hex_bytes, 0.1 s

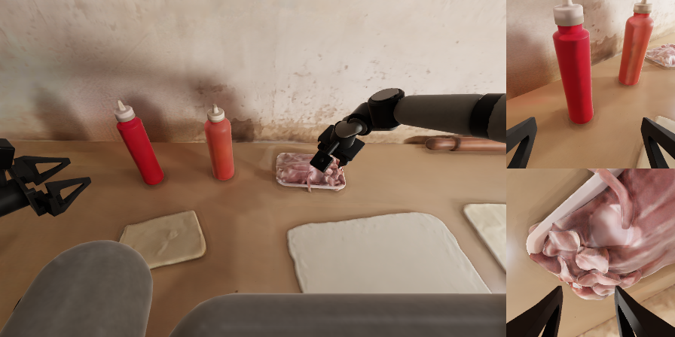R 229 499 515, 4 98 20, -73 -10 68, 44. L -384 389 367, 60 21 77, 78 1 -62, 89. Base. Camera 573, 0 72 70, 100 0 0

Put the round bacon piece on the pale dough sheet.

80A808809800800800817800800800800800800031800800800
